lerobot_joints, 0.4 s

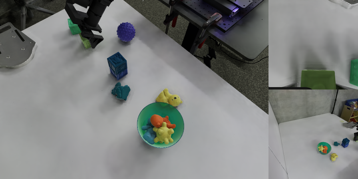R joints -31 162 124 -14 -11 -16, 540 -300 17, 61 -15 -78, -20 -98 3, 74. Camera 756 258 627, -29 -34 -89, -75 66 -1
{"j1.pos": -30.8, "j2.pos": 162.3, "j3.pos": 124.4, "j4.pos": -14.3, "j5.pos": -10.7, "j6.pos": -16.4, "grip.pos": 100}

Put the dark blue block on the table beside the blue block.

{"j1.pos": -31.0, "j2.pos": 154.2, "j3.pos": 120.5, "j4.pos": -16.6, "j5.pos": -11.0, "j6.pos": -16.5, "grip.pos": 100}
